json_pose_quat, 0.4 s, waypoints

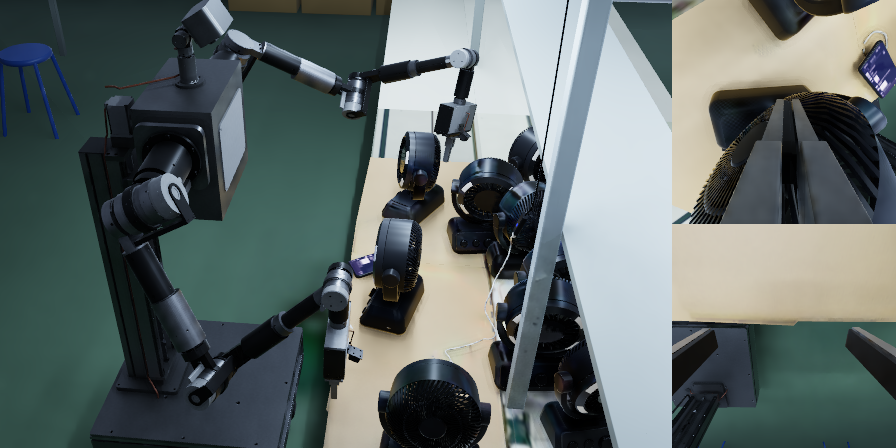R 383 -417 87, -3 1 -100, 2 -100 -1, 82. L 629 373 215, -15 -25 -96, -51 -81 30, 0. Camera 501 -1561 1284, -8 82 -56, 99 10 0
{"right": {"position": [0.383, -0.417, 0.087], "rotation": [0.005, -1.000, -0.008, 0.014], "gripper": 0.082}, "left": {"position": [0.629, 0.373, 0.215], "rotation": [0.144, 0.951, -0.271, -0.038], "gripper": 0.000}}

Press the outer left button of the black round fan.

{"right": {"rotation": [0.005, -1.000, -0.007, 0.014]}, "left": {"position": [0.616, 0.351, 0.215], "rotation": [0.131, 0.945, -0.293, -0.066]}}
